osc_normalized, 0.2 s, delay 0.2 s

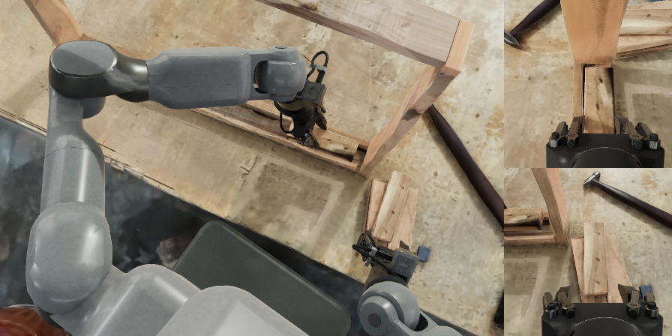R 395 -152 115, 53 14 -84, 24 -97 -1, 70. L 510 83 85, 10 -42 -90, -97 -24 0, 45. Camera 108 -7 1310, 20 14 -97, 57 -82 0

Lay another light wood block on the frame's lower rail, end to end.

[0.085, 0.017, -0.113, 0.000, 0.000, 0.000, -0.59, 0.010, -0.067, -0.087, 0.010, 0.012, 0.017, 1.00]
